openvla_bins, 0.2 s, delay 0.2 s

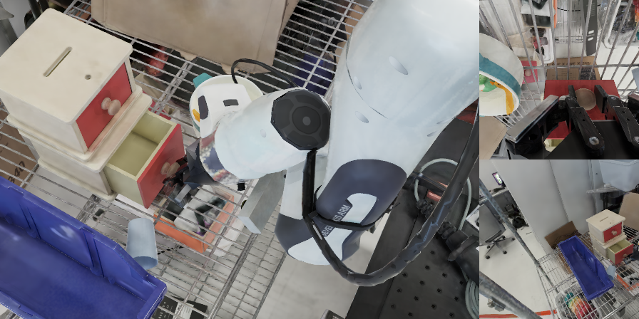R -97 23 925, -48 19 85, -47 77 -44, 32. Camera 864, 0 -50 -87

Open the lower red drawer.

128 128 128 128 128 128 0
